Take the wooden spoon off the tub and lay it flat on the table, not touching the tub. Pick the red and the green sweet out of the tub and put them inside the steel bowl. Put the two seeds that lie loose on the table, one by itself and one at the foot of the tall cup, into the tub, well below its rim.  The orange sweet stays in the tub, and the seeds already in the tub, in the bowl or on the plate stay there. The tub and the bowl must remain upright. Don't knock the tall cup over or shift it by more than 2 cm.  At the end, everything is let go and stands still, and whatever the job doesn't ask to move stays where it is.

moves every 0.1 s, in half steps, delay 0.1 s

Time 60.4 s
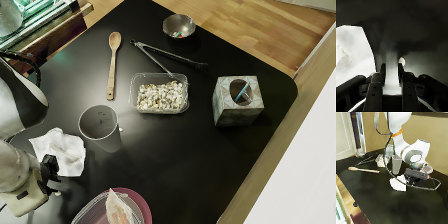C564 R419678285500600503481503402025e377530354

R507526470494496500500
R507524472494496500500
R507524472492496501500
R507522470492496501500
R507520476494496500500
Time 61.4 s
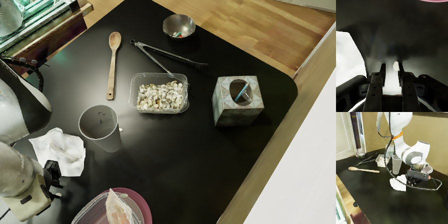C564 R420681281500600500483500402025e379533353

R499510503
R498510505
R498510505
R498510505
R498510505
R498510505
R498510505
R498502505
R498492505
R498488505
R498484505
R501484496503500501507
R502484487503500501507
R502490489503500501505
R500496494
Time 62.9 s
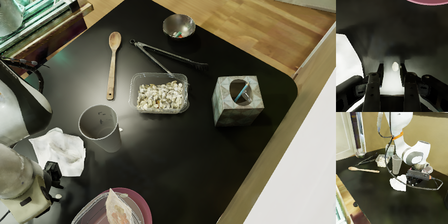C564 R420680279500600499483499401032e379534353

R498498501
R497498503
R498496505
R496500506
R496502506
R496504506
R496504506
R496506506
R496506506
R496506506
R496506506
R496506506
R496506506
R496506506
R496506506
R496506506
R496506506
R496506506
R496506506
R496506506
R496506506
R496504506
R496502506
R496502506
R496502506
R496502506503500501469
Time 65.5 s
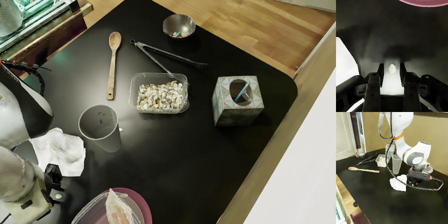C564 R421681278500600498483499401031e379535352

R496502506503500501469
R500500500500500500472
R500500500500500500481
R498494501500500500490
R498494501500500500490
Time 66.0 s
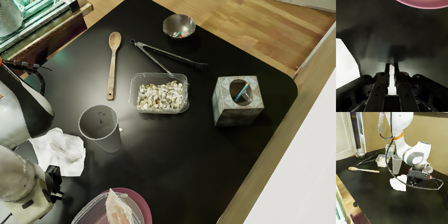C564 R421681278500600498483499401011e379535352

R498492501500500500490
R498490501
R498474501
R499458503
R497426503
R496394508
R493368530503504501490
R488354557504508501490
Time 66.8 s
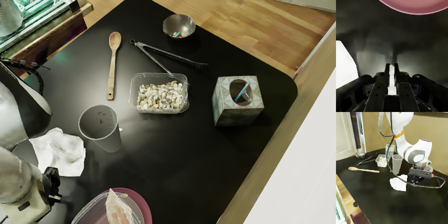C564 R422676276501600496484496401011e379532354

R482366606506516500490
R477384646508526499490
R472416694508536499490
R470440722508542499490
R484456734506546498490
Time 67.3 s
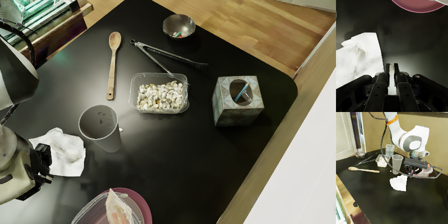C564 R421660289500600497475497403011e377517365

R496462737504548499490
R521462724502550499490
R540462711500550500490
R569462690500550500490
R589464675500550500490
